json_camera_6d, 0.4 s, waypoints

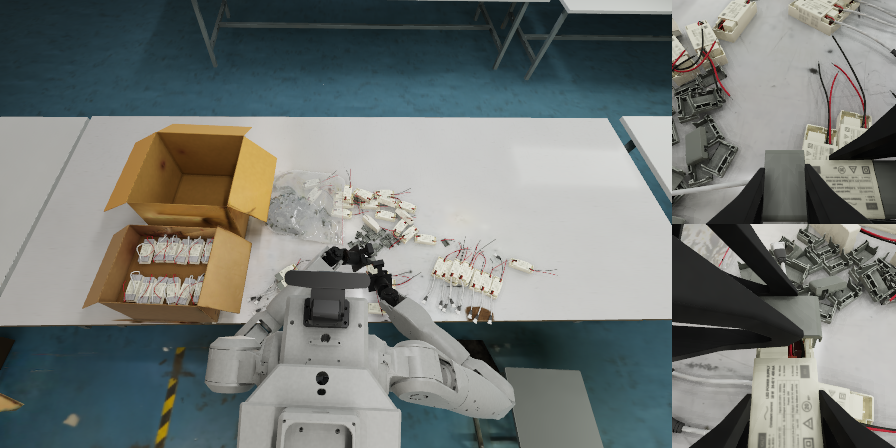R 165 212 1424, -18 -35 92, 98 -17 13, 39. L 150 157 1420, 78 14 60, 21 85 -48, 24. Camera 1428, 2 -50 -87
{"right": {"position": [0.165, 0.212, 1.424], "rotation": [-0.113, -0.921, -0.373, 0.976, -0.173, 0.131], "gripper": 0.039}, "left": {"position": [0.150, 0.157, 1.420], "rotation": [0.582, -0.504, -0.638, 0.213, 0.852, -0.479], "gripper": 0.024}}

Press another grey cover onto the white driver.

{"right": {"position": [0.167, 0.210, 1.424], "rotation": [-0.120, -0.918, -0.378, 0.976, -0.178, 0.123], "gripper": 0.000}, "left": {"position": [0.149, 0.156, 1.423], "rotation": [0.578, -0.512, -0.635, 0.221, 0.848, -0.482], "gripper": 0.000}}
